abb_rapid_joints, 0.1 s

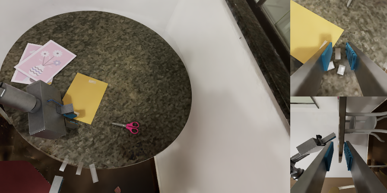R joints 76 -99 63 58 -12 38 -95, 314 -104 0, 84 54 -1, 0 -1 -100, 22. L joints -113 -105 154 -81 4 78 -36, 461 6 33, 44 -28 -85, -52 -85 1, 27. Camera 313 -204 666, 54 14 -83, 62 -74 28
T_ROB_R: MoveAbsJ [76.4,-98.7,63.0,58.3,-12.4,38.4,-94.6], vmax, fine, tool0;
T_ROB_R: g_MoveTo 21.9;
T_ROB_L: MoveAbsJ [-112.9,-105.5,153.7,-81.0,3.8,78.2,-35.5], vmax, fine, tool0;
T_ROB_L: g_MoveTo 27.4;

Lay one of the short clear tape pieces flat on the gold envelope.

T_ROB_R: g_MoveTo 22.0;
T_ROB_L: MoveAbsJ [-112.4,-104.9,153.8,-81.4,4.2,77.6,-35.2], vmax, fine, tool0;
T_ROB_L: g_MoveTo 27.2;
